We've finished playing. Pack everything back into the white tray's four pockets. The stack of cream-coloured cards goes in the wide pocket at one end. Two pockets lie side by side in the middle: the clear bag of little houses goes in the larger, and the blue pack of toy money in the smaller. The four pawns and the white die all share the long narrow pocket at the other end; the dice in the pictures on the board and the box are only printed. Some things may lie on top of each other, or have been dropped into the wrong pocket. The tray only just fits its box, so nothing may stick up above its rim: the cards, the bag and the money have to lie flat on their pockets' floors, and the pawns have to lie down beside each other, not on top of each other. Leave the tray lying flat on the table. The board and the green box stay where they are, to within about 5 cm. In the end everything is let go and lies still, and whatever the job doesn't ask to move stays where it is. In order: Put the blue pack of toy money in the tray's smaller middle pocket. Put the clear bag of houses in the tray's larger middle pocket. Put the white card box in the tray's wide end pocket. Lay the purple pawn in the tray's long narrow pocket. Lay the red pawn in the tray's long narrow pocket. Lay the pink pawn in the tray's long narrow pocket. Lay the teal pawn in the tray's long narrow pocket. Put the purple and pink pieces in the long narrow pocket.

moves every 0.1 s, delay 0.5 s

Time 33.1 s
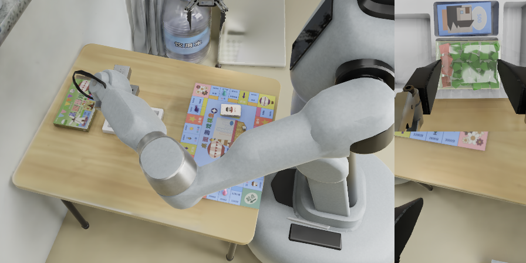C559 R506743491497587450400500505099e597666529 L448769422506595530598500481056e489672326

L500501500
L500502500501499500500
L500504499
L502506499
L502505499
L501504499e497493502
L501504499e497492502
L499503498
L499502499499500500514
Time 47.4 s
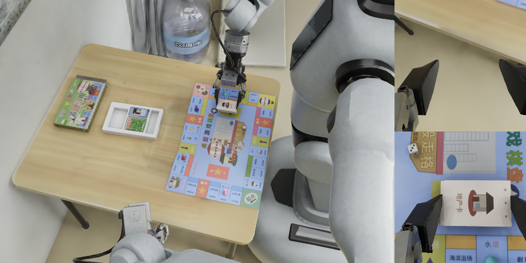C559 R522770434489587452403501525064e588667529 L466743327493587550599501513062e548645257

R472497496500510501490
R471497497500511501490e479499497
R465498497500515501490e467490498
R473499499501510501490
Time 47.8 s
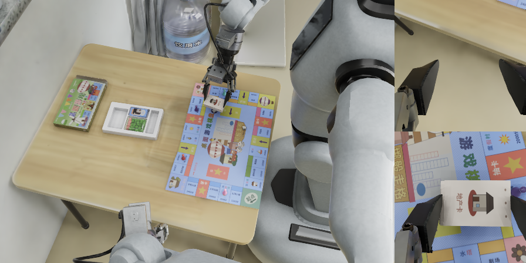C559 R511765432479587455409500542064e586669528 L466743327493587550599501513062e548645257

R474499498500510501490
R466499497500515501490
R472498497500510501490e475496494
R473498498500510501490e477500492
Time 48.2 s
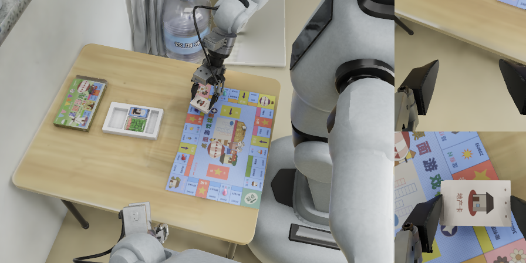C559 R499764431471587459420501559064e580672526 L466743327493587550599501513062e548645257

R465499500501515501490
R472497496500510501490
R472497496500511501490
R465499498500516500490e472504485
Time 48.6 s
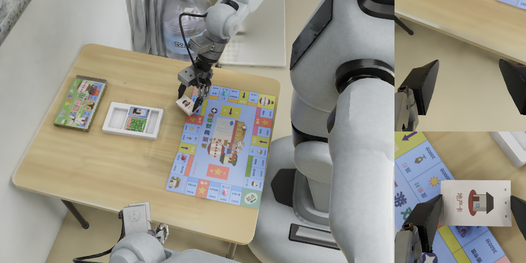C559 R488764430464587465431500573064e570671524 L466743327493587550599501513062e548645257

R473497495499511501490e473495489
R470496500501510502490
R467500499501514500490
R471497495500511501490
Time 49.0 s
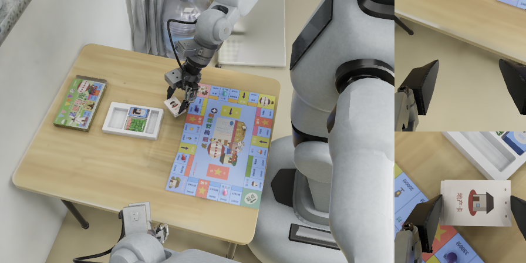C559 R478764430459587472444500583064e562673520 L466743327493587550599501513062e548645257

R471497497500512501490e474495485
R465498498500516501490e469494480
R471496498501510502490
R472498500500511501490
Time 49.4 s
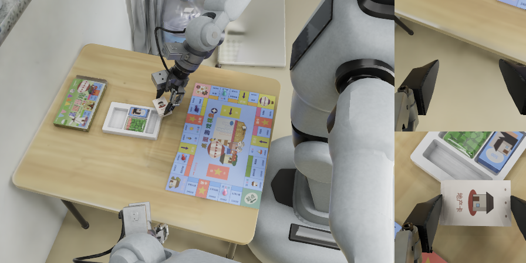C559 R467765430455587481461500592065e553675515 L466743327493587550599501513062e548645257

R466499500500516500490e475501476
R471496496500511501490e477497480
R474497499501509501490
R476502501500511500490
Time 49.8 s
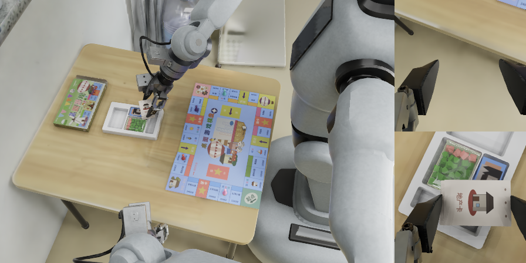C559 R455765428451587489478500598065e543676507 L466743327493587550599501513062e548645257

R476500497499510501490
R481500500500508501490
R485501500500507500490
R488502499500506500490
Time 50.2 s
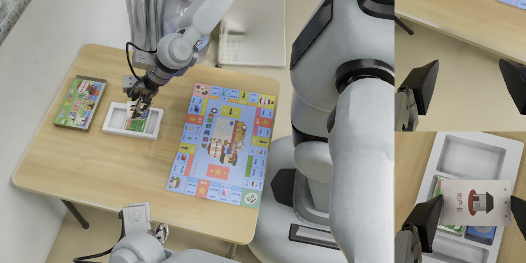C559 R445765428450587498494499600065e535677500 L466743327493587550599501513062e548645257

R489501499500505500490e492498490
R491501499500504500490e492497491
R490500500500504501490
R491501500500504501490
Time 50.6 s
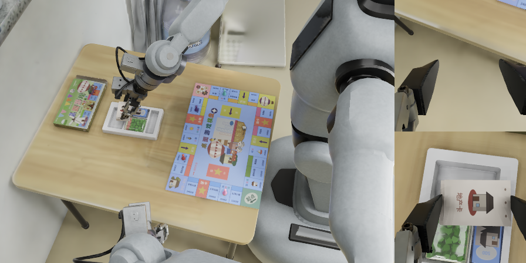C559 R437766427450587504507499600065e531679493 L466743327493587550599501513062e548645257

R492501499500504500490
R494500499
R496498499
R498498499
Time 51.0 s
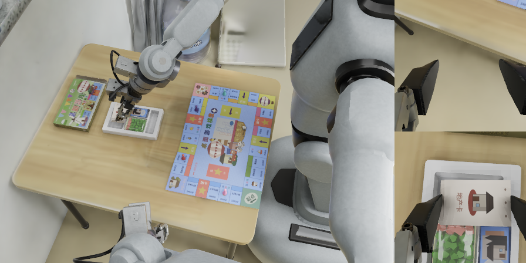C559 R434767427451587507513499599065e528679489 L466743327493587550599501513061e548645257

R498497498
R498497498
R498497498
R499498499
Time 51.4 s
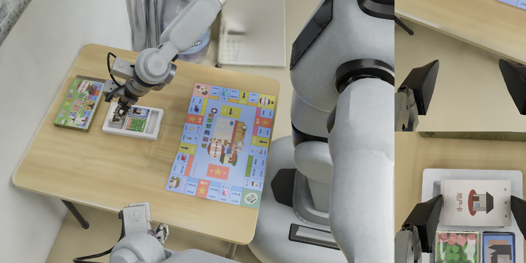C559 R431768427451587509517499599065e527680486 L466743327493587550599501513061e548645257

hold
hold
R500503498
R501506496
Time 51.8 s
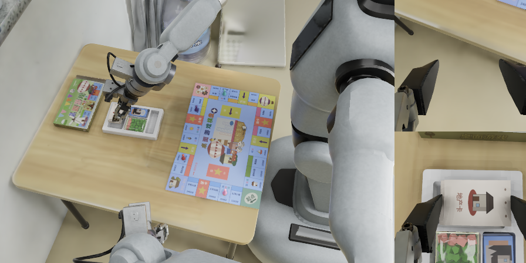C559 R431768427451587509517499599065e527680486 L466743327493587550599501513061e548645257

R502507496
R502507498
R501507500
R501508501
R502509500
R502507500
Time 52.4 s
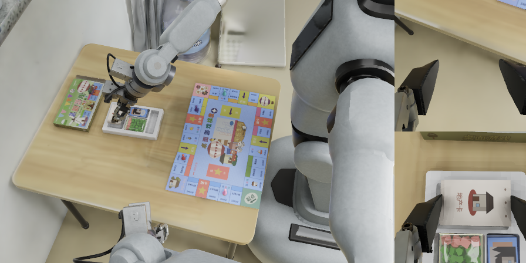C559 R431769426451587509517499598065e526680485 L466743327493587550599501513061e548645257

R501505500
R500503500500499500514
R501502500500499500505
R502502500
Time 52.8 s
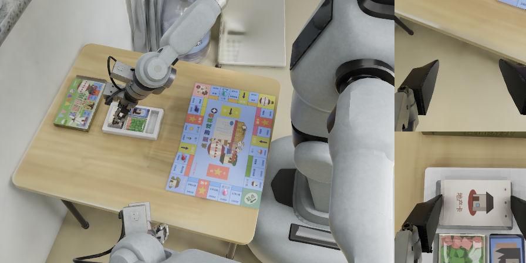C559 R431771426451587509518499598065e526681485 L466743327493587550599501513061e548645257

R502502501
R502502501
hold
hold
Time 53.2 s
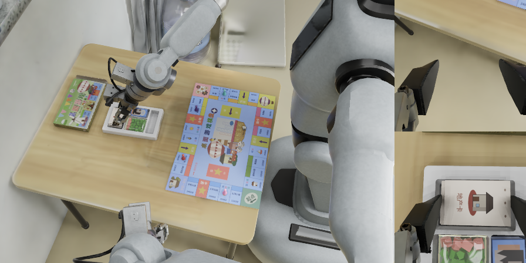C559 R431772426451586509517500599069e527681484 L466743327493587550599501513061e548645257

hold
hold
hold
hold
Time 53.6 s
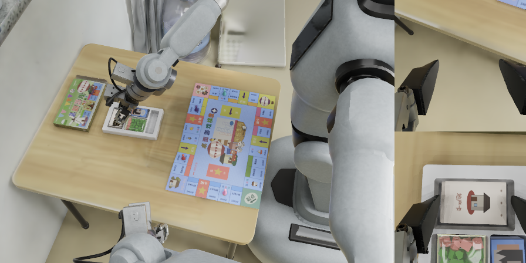C559 R431772426451587509517499599069e527681485 L466743327493587550599501513061e548645257

R504488501500498501500
R509477502500495502500
R516478504500488504492
R523485503500483506493
R531495505500482506488
R532497503499481506492
R532498504499481506489
R531499506499481505492
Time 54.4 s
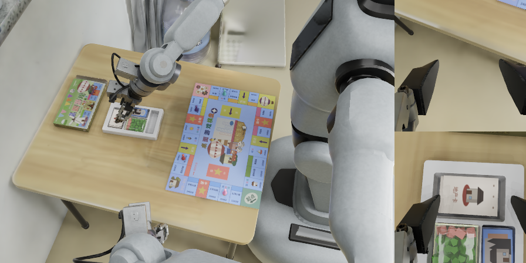C559 R434768427448585506511500599068e529679490 L466743327493587550599501513061e548645257

R531499505498482505489
R530499507498483506492e533489526
R531500506498482505489
R531501506497482504492
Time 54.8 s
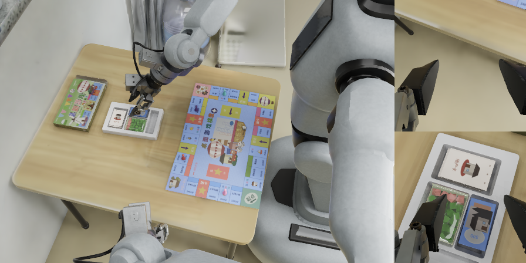C559 R445765429441580491484500599056e540674506 L466743327493587550599501513061e548645257

R529500508496482505488
R528500509496483505492
R529501510497483504492
R527500511497483505495
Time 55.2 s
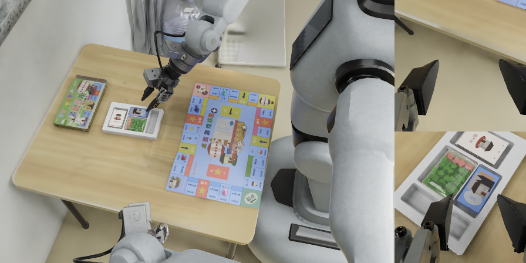C559 R457764431439574472458499591043e553669517 L466743327493587550599501513061e548645257

R526501512496483505500e522496508
R527502512496483504500e519498506
R525502512495484503500
R524502512495483503500
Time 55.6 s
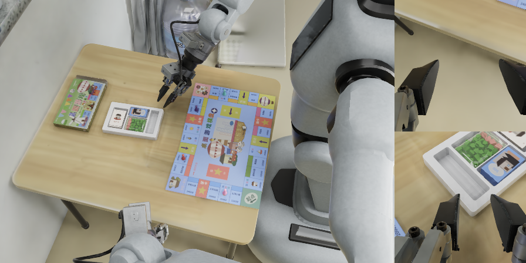C559 R470764433445568452434500575031e564663524 L466743327493587550599501513061e548645257

R513504510498491502500
R510505510498493501500
R515502505496489502500
R514506508498490501500
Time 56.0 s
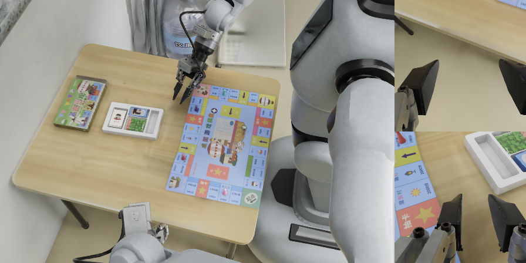C559 R483764435456560433416500555027e572661528 L466743327493587550599501513061e548645257

R507504506499495501500
R505504503499495501500
R507505502498494501500
R505505503498495501500
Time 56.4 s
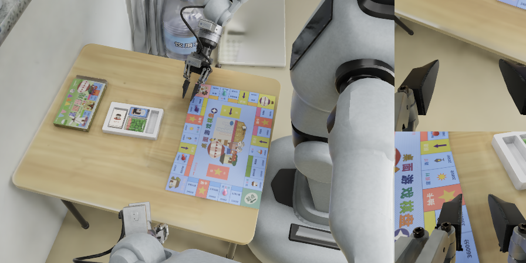C559 R491764437468555423408500539027e573661528 L466743327493587550599501513061e548645257

R505505504499496500500
R504504503499496500500
R504504502499496501500
R504504502499496501500e500509497
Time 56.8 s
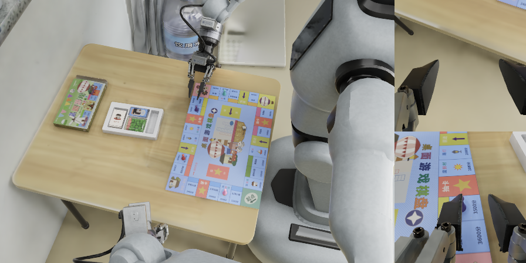C559 R496765439475553419404500529027e572661527 L466743327493587550599501513061e548645257

R503503502499497500500e501508498
R497500501
R495499500
R497499499
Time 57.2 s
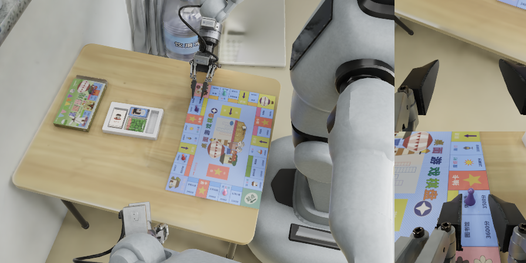C559 R498767440481551416403500523027e570663527 L466743327493587550599501513061e548645257

R497499500
R498499500
hold
hold
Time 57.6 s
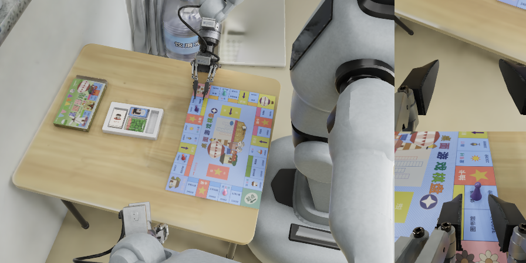C559 R500768441484550415402500519027e570665526 L466743327493587550599501513061e548645257

hold
R498503495
R497507491
R498506493
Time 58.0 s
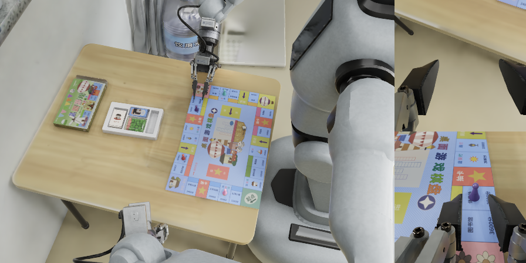C559 R499768440483550415402500519027e570665526 L466743327493587550599501513061e548645257

R499506496
R498507496
R499507495
R500505497
R500505498e503507499
R499506496e503508498
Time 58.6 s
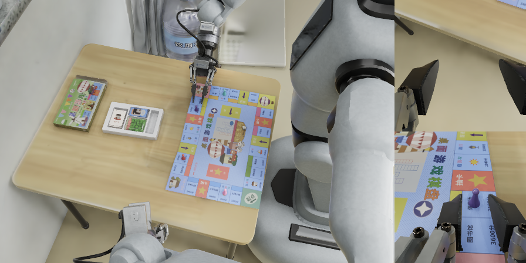C559 R499770438483549415402500519027e568667525 L466743327493587550599501513061e548645257

R499506495
R499504497
R499503500
R499502500
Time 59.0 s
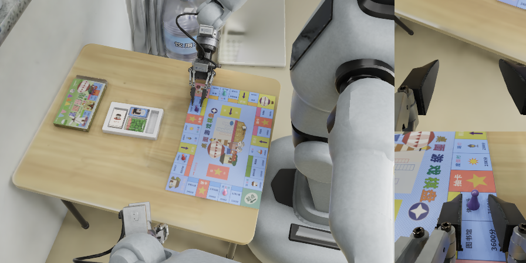C559 R498772436483550415402500519027e567668524 L466743327493587550599501513061e548645257

R500501500500500500481
R500501501500500500481
R500501501500500500487
hold
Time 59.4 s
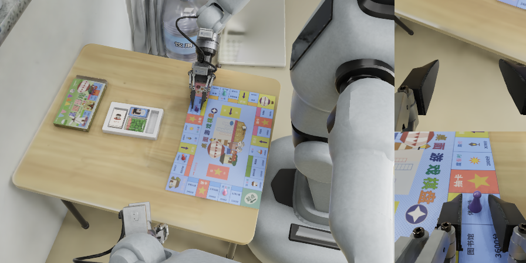C559 R498773434483550415402500519027e567671523 L466743327493587550599501513061e548645257

hold
hold
hold
hold
